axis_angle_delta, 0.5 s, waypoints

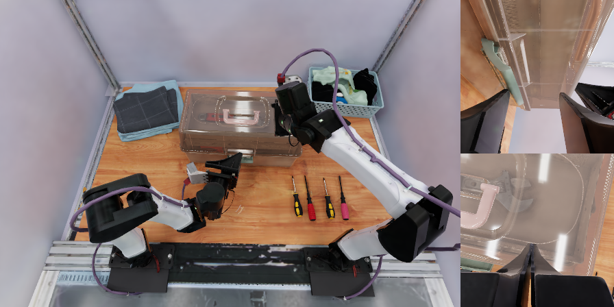R 354 -120 233, 75 12 -65, 16 -99 0, 0. L 272 8 147, 98 -19 -9, 9 -4 100, 60. Camera -114 12 854, 50 2 -86, 2 -100 -2

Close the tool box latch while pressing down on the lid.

right position: -0.8 0.0 -1.1; rotation: -0.38 0.86 0.33 2.9
left position: 1.7 -0.2 0.6; rotation: -0.44 -0.49 -0.75 0.8; gripper: 6.0
